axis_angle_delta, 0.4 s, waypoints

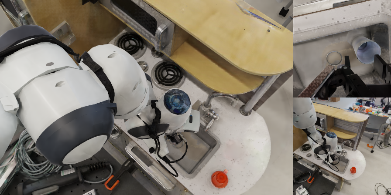R 538 -98 34, 1 9 -100, 12 99 9, 45. Camera 267 -284 1062, 29 29 -91, 71 -71 0

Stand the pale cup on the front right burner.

position: 0.0 -0.1 0.3; rotation: 0.20 0.14 0.97 0.2; gripper: 4.6
